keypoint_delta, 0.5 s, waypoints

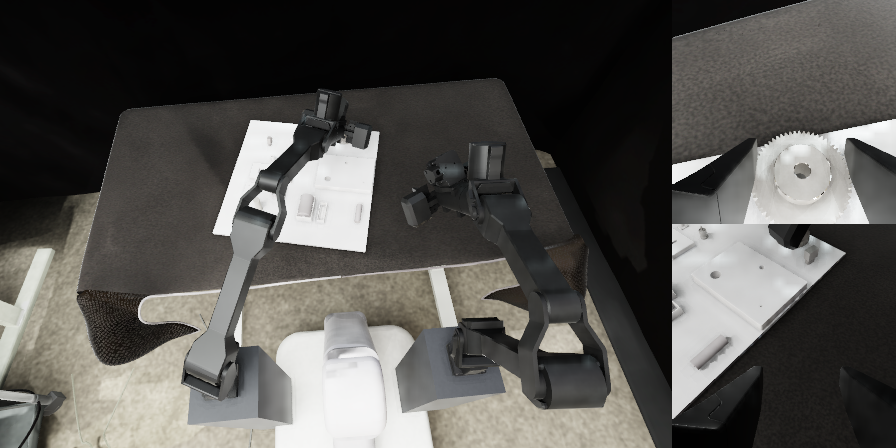R 172 675 463, -40 65 65, 85 0 52, 38. L 0 788 749, 29 59 75, 93 -1 -36, 45. Camera 841, -2 87 49, 100 2 0

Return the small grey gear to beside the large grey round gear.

R500500500497500498504500502 L406487512461519505474518481
